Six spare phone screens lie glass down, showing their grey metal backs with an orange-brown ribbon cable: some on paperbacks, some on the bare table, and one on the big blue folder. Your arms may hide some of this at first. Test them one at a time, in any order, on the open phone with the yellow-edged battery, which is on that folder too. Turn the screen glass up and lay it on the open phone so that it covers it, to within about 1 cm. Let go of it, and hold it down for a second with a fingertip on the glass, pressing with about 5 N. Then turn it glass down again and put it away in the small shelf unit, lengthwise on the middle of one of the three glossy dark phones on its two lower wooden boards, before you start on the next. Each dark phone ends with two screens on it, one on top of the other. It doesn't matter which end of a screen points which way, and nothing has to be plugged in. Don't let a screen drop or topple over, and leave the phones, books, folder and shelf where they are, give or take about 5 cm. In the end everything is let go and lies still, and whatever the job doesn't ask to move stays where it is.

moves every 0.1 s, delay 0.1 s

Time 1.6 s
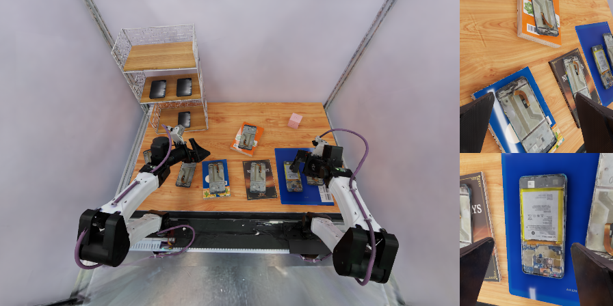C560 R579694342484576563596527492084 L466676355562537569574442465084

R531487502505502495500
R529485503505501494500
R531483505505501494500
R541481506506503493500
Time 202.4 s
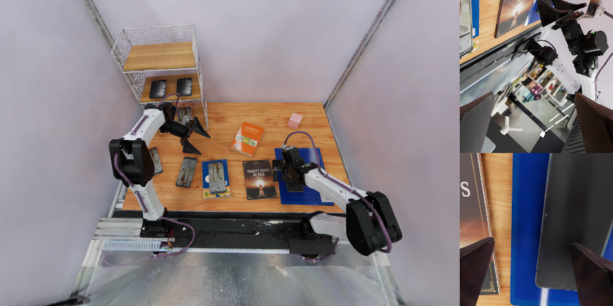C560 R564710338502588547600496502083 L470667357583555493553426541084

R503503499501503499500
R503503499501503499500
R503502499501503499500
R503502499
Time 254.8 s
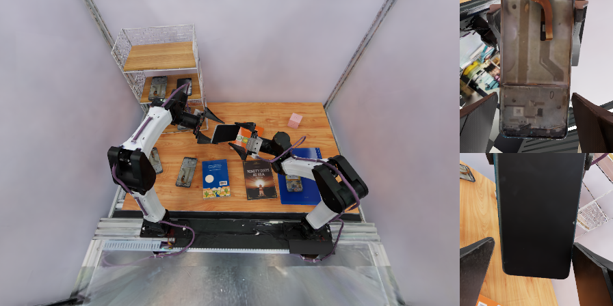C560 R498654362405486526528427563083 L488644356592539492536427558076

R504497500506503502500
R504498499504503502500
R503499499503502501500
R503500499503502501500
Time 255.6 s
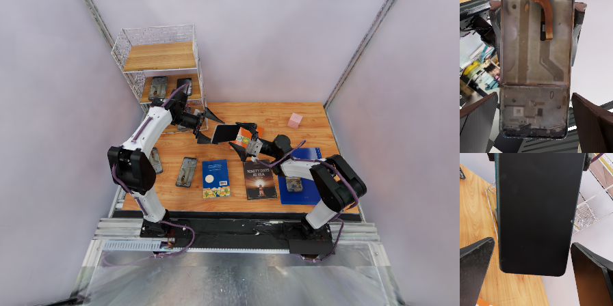C560 R499654362406483528531424557083 L488644356592539492536427558076

hold
hold
hold
hold
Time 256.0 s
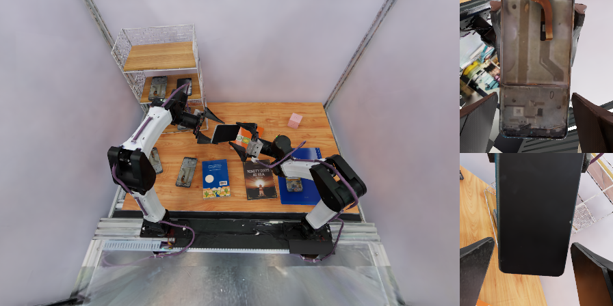C560 R499653362406482528531424556083 L488644356592539492536427558076

R501501501499501499477
R500501501499501499477
R500501501499500499484
R500501501499500499486
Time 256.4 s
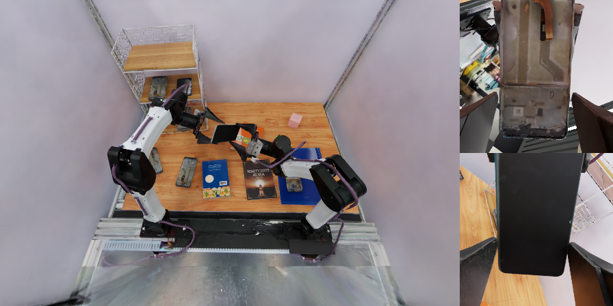C560 R499653362406482528531424556076 L488644356592539492536427558076

R500501501499500499486
R500501501499500499486
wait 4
L500500500500500500514
L500500500500500500509
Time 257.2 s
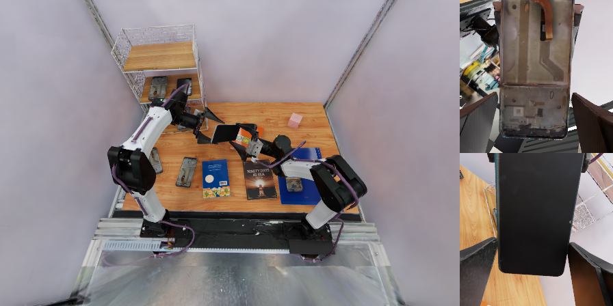C560 R499653362406482528531423556076 L488644356592539493536426557076

L500500500500500500508
R500495499
R500494498 L498500499500501500500
R500493498502500502490 L497500500
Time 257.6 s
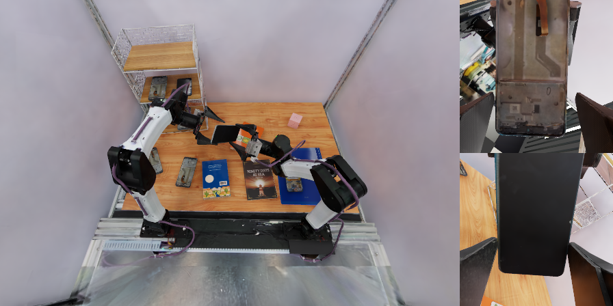C560 R499655362405485529530425558076 L488644356592539493536426557084

R505492498501501502490 L491502503501502500500
R511491498500503502490 L485504508
R515495495496506502490 L478516512505503504500
R517500491491508502490 L473530513507504507500
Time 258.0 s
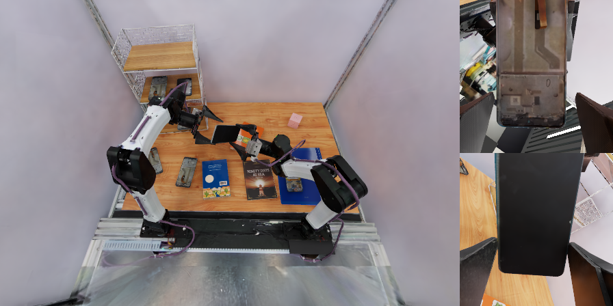C560 R500655363406486530530425559076 L486643357592540494536425555084

R514502491491508502490 L478533509506504508500
R514506494489510502490 L479541501506505510500
R514508495488511502490 L479545497508506511500
R515512493486513502490 L476552494508506512500
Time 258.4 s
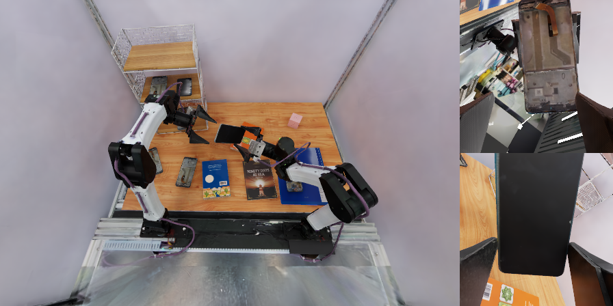C560 R504656361408489537534429562076 L480648360590542495539423550084

R511507494490510503490 L479546495505505511500
R514509494488512503490 L479543495505504511500
R518513494485515502490 L479540496506504510500
R523519490481519501490 L483535495503504508500
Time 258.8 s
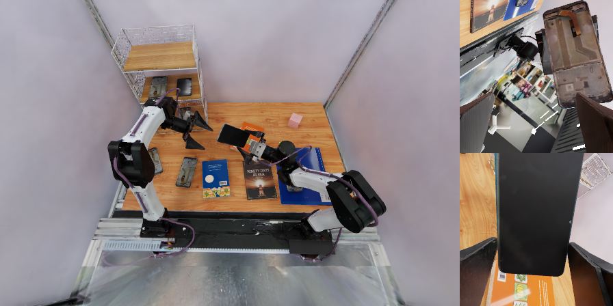C560 R508661360413496549541438567076 L474659358587549495547423544084

R525518488480520501490 L487526497502503507500
R527519488480522502490 L492515499502502505500
R528523489478522502490 L496513499500502504500
R529526488477523501490 L496512499500502504500
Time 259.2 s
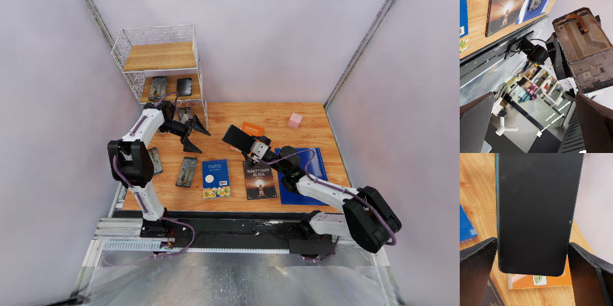C560 R515666356423507563552450569076 L471664357585552495549424542084

R529525487477523501490 L496512499500502504500
R529524486478523502490 L497511499499501504500
R528524485479522502490 L498509499498501503500
R528523486479522502490 L499507499
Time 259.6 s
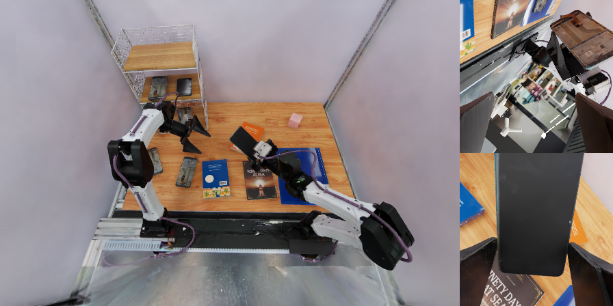C560 R523672352437523574565463566076 L471665357584554495552424539084

R527522485479522502490 L499505499
R526518486480522502490 L500502499
R523512487482522503490
R521504489484522504490
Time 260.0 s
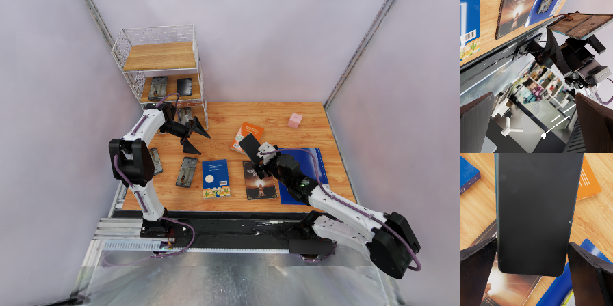C560 R532681346454543578576474559076 L470667357583556493553426540084

R519500490485522505490
R519500490485522506490
R519501490485522505490
R519503489485522505490
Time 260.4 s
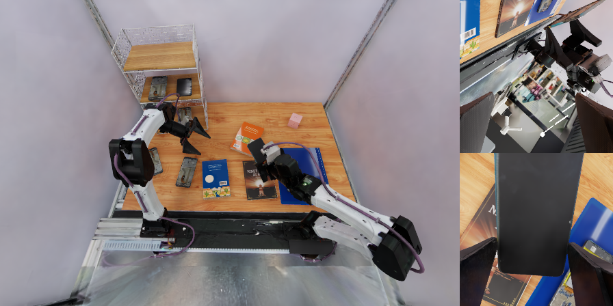C560 R539685342469558576586483548076 L470667357583556493553426541084

R520503490485522504490
R520504490485522504490
R520506491485523503490
R521508491484523502490
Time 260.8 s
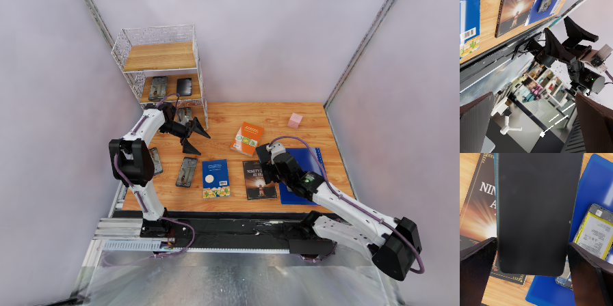C560 R544688337480569570593490536076 L470667357583556493553426541084

R520509491484523502490
R519508493486522502490
R517506495487521502490
R511507502491517503490
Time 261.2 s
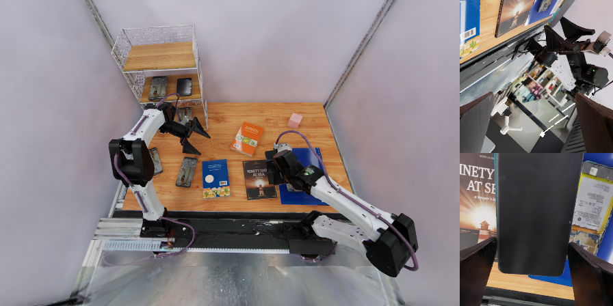C560 R552692333495581559598494518076 L470667357583556493553426541084

R506508508495514504490
R500506509499509505490
R496505508500506504490
R495506506501503504490
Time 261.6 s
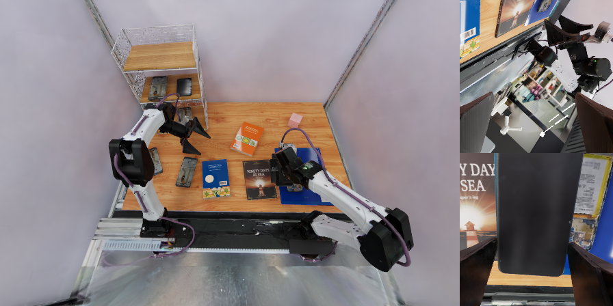C560 R557695332504586550600494503076 L470667357583556493553426541084

R495508505501502503490
R496510505501502503490
R496512504501502502490
R496512504
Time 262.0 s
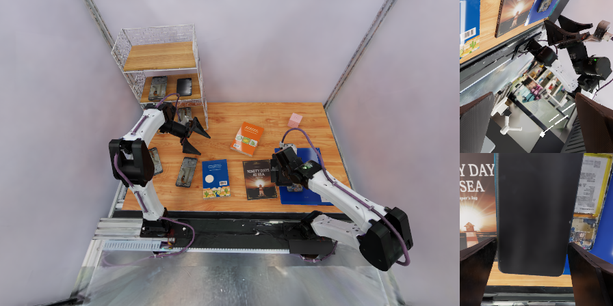C560 R558696332504587550600494502076 L470667357583556493553426541084

R496511503
R497510504501502502490
R497508504501502502490
R497506505501502502490
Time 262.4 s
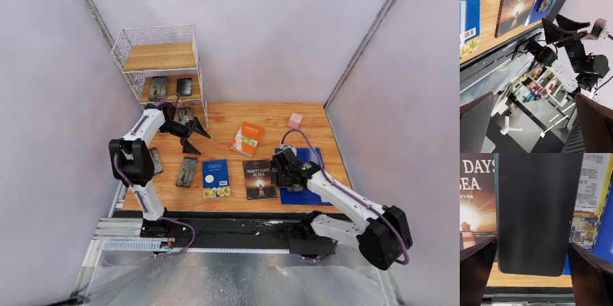C560 R558697331505587549600494501076 L470667357583556493553426541084

R496506505502501503490
R496505505502501503490
R495505505502501503490
R495504505502501503490
R496504505
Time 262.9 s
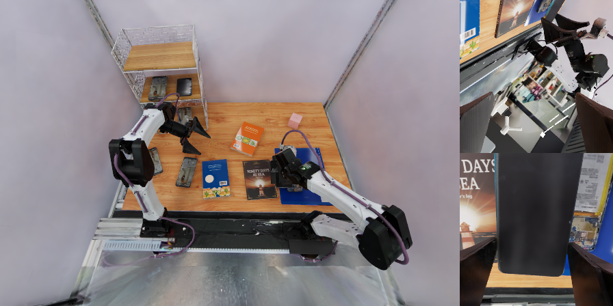C560 R558698331505587549600494501076 L470667357583556493553426541084

R497503504
R498502502
hold
hold
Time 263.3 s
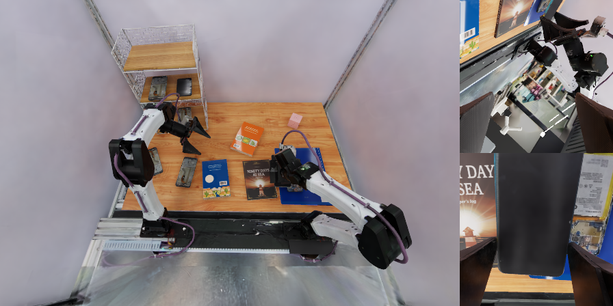C560 R557699332503587550600496500076 L470667357583555493553426541084

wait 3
R505501497499497499490
R509501496498493498490
R521501494498492498490
R531499494499491499490
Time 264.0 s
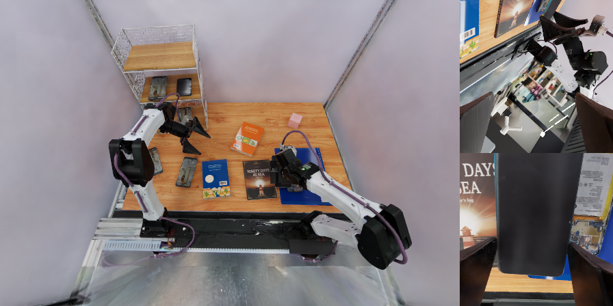C560 R558700332503587548600496501076 L470667357583555493553426541084

R538497497502495500490
R539497500503497500490
R524498501503496499490
R514503503503496499490
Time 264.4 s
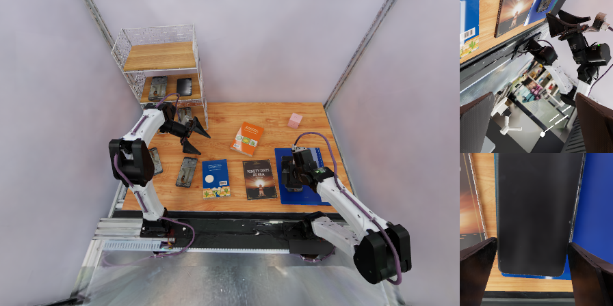C560 R571700331504587549600497497076 L470667357583555493553426541084

R506507506504497500490
R504512506504498500490
R504513506503498500490
R500509506503497500490
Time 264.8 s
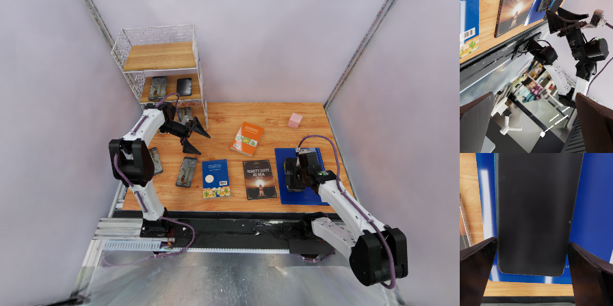C560 R574704330505587549600496497076 L470667357583555493553426541084

R499508506503497500490
R498507505502497500490
R499507504502497499490
R499505504501497499490
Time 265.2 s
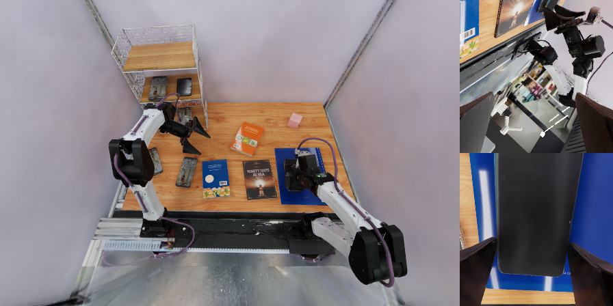C560 R575708330504587549600497497076 L470667357583555493553426541084

R499504503501497499490
R500504503
R500504502
R501504501
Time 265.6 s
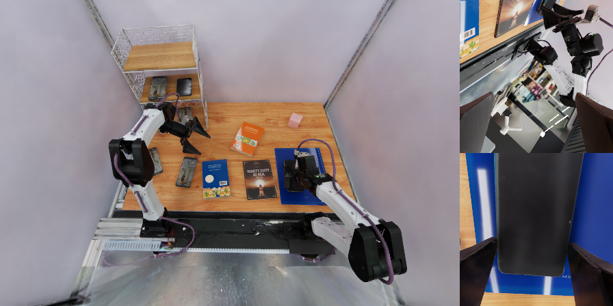C560 R575709330504587549600496498076 L470667357583555493553426541084

R500503501500498499490
R500501502
R499500502
R500499503
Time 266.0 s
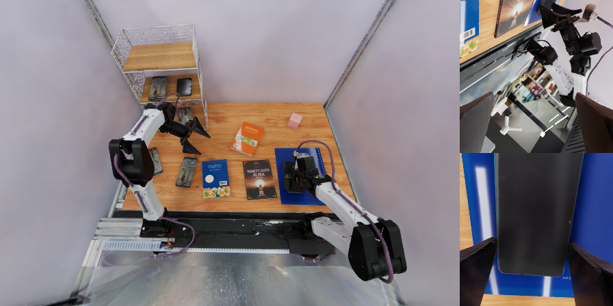C560 R575711330504587548600496498076 L470667357583555493553426541084

R500499502
R500499502
R500499502
R500499502
R500499502
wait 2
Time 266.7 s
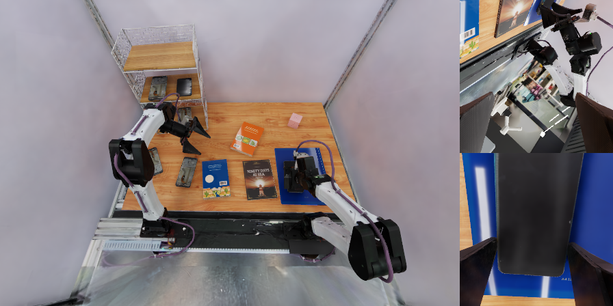C560 R575711330504587549600496499076 L470667357583555493553426541084

hold
R500499501501500501514
R500498501501500501509
R500498500500500501508
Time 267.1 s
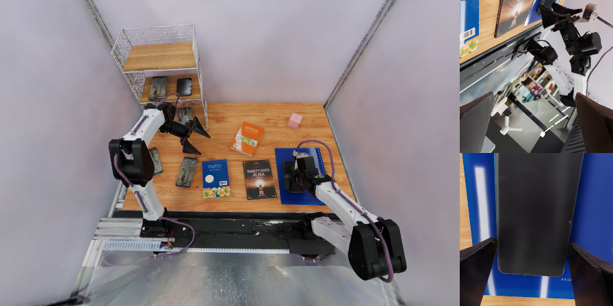C560 R575711330504587549600495500079 L470667357583555493553426541084

hold
R499492499
R499485500501500500500
R498475500
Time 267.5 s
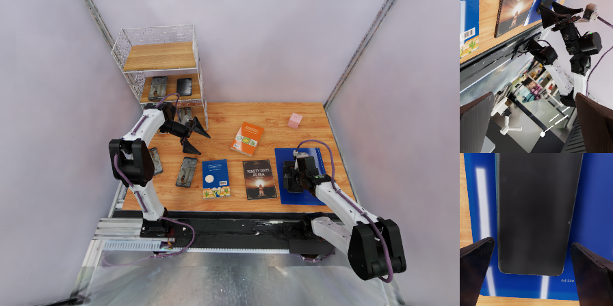C560 R575711330504587549600496500083 L470667357583555493553426541084

R497466501501501500500
R492467507501502500500
R487475510500503499500
R479490513499504499500
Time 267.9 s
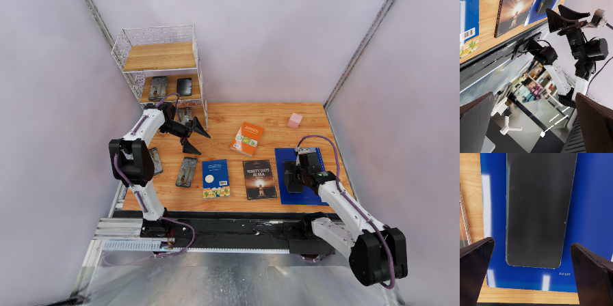C560 R574703333503585552600497500083 L470667357583555493553426541084

R476500515498505499500
R480502515500505499500
R484503516502505500500
R487502517504504500500
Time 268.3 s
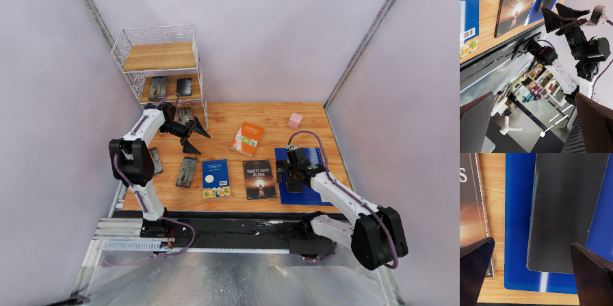C560 R566705335503588548600496502083 L470667357583555493553426541084

R491500515504504500500
R495502511503503500500
R499502508503504500500
R501504505502503500500
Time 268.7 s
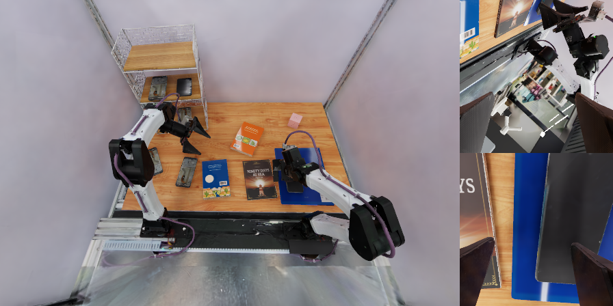C560 R563707338503587549600496502083 L470667357583555493553426541084

R502507502501503499500
R504509498499503499500
R505511494497503498500
R506512491497503498500
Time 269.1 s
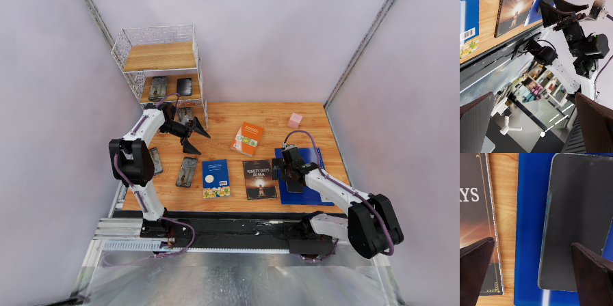C560 R562708339502586550600497502083 L470667357583555493553426541084

R505510492497503498500
R505508492497503498500
R504505494498503498500
R504505495498503498500
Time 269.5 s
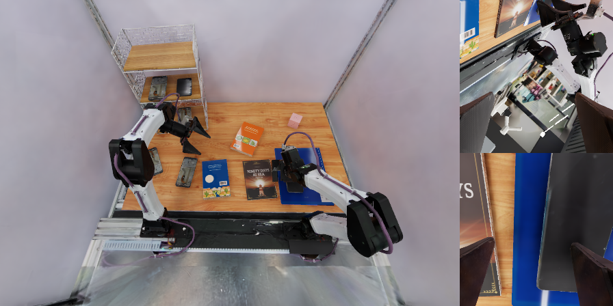C560 R563709338502587549600496502083 L470667357583555493553426541084

R504504495498503498500
R504504495498503498500
R504504495498503498500
R504503495
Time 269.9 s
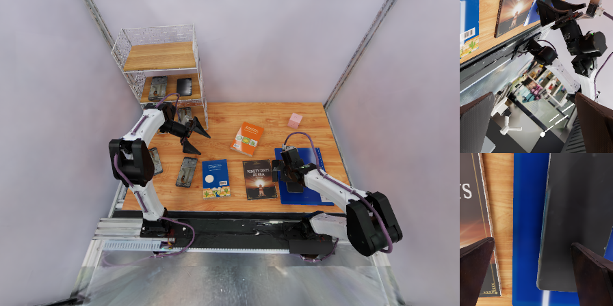C560 R563710338503587549600496500083 L470667357583555493553426541084

R503503495
R502502496
R501502496
R501502497
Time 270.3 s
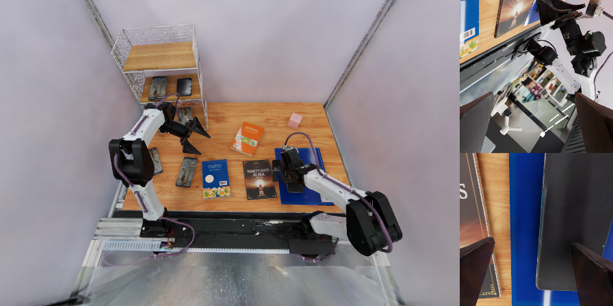C560 R564710338505587548600495498083 L470667357583555493553426541084

R501501497
R501501498
R500501498
R500501498
R500501498
R500501498
R500501498
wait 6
R500501498
R500502497
R500502498
R500502498
R500502498
R500502498
R500502498
R500502498
R500502498
R500502498
R500502498
R500502498
R500502498
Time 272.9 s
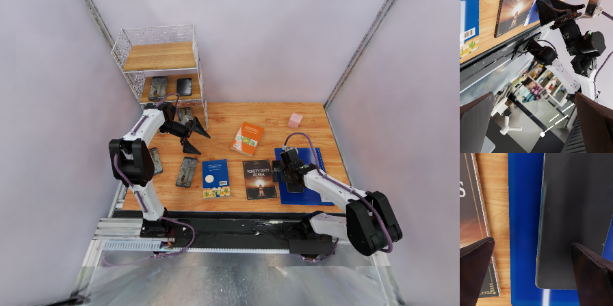C560 R564710337506588548600494498083 L470667357583555493553426541084

R500502498
R500502498
R500501498
R500502498
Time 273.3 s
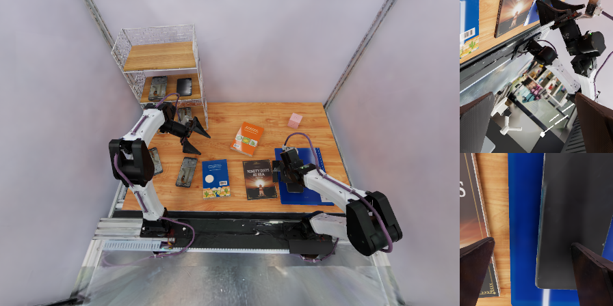C560 R564710337506588548600494498083 L470667357583555493553426541084

R500501498
R500502498
R500502498
R500501498
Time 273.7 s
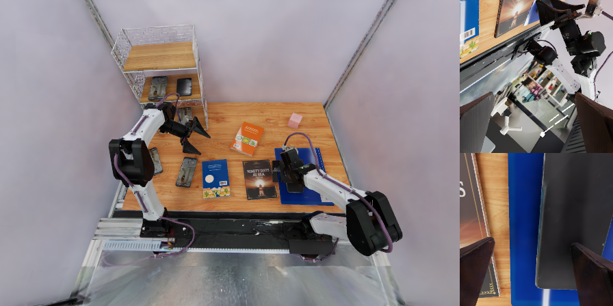C560 R564710337506588548600494498083 L470667357583555493553426541084

R500502498
R500501498
R499493507503499501500
R498485515507499501500
R497478519509499501500
R496470524511499501500
R498463521510499500500
R499455519509499500500
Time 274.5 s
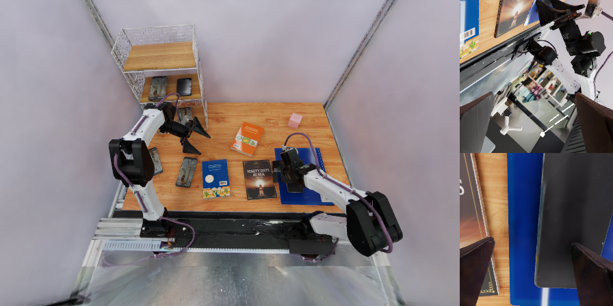C560 R564710336506588547600494499083 L470667357583555493553426541084

R501450516510496497500
R504450511509493494500
R508464501506490490500
R509475496504489489500
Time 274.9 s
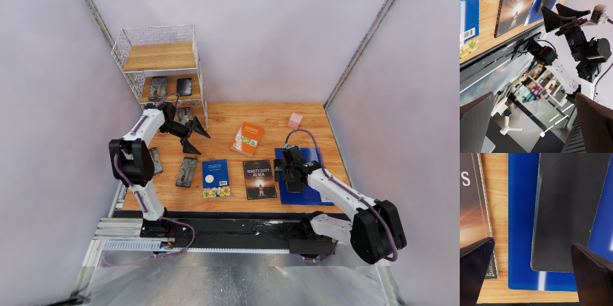C560 R565703335507588546600491502083 L470667357583555493553426541084

R509482496504489489500
R507484502505492491500
R509488507507494494500
R509492511508497497500
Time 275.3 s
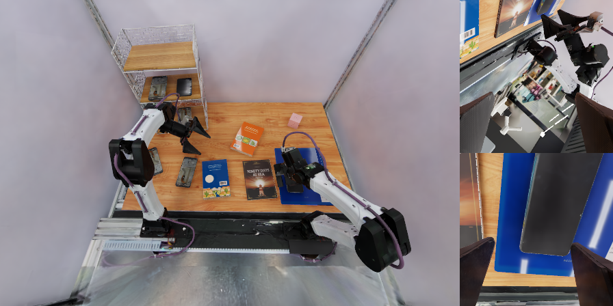C560 R567701330510589544598483513083 L470667357583555493553426541084

R510494514509498499500
R507491518510499500500
R504490520511499501500
R501489520510499501500
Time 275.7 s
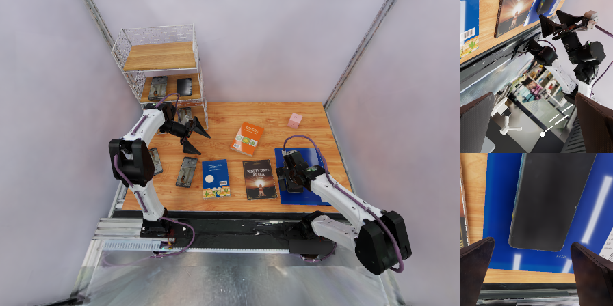C560 R571704327513590541597480515083 L470667357583555493553426541084

R501490519510500502500
R500489520510500502500
R499488520510500502500
R497486521511500502500
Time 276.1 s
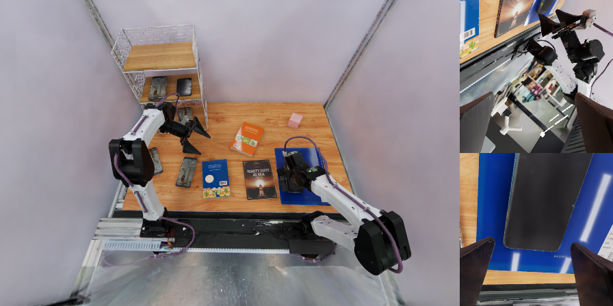C560 R572705326514591540597479515083 L470667357583555493553426541084

R496485522511499503500
R496486522511500503500
R496485522511500503500
R495486520510500503500
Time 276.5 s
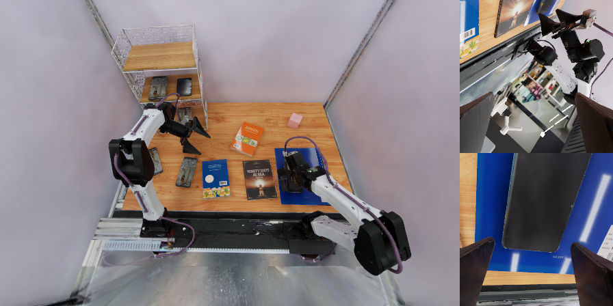C560 R573705327513590541597479515083 L470667357583555493553426541084

R496488517508499502500
R497491513506500501500
R498493509504500501500
R498494506
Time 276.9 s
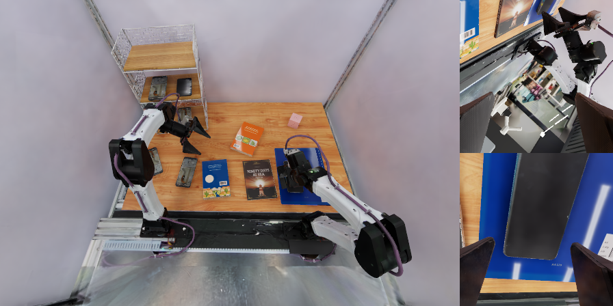C560 R572703330512587547597480514083 L470667357583555493553426541084

R499495504
R499496502
hold
hold
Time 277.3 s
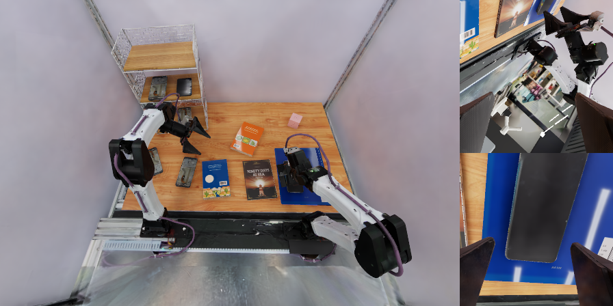C560 R571702332511586549597480513083 L470667357583555493553426541084

R501501498
R501501498
R501501498
R501501498
R502501498
R502501498
R502501498
R501501498
R501502498
R501502498
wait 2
R500504501
R500507504501500500500
R501513504
R502519503500501500500
R503523500
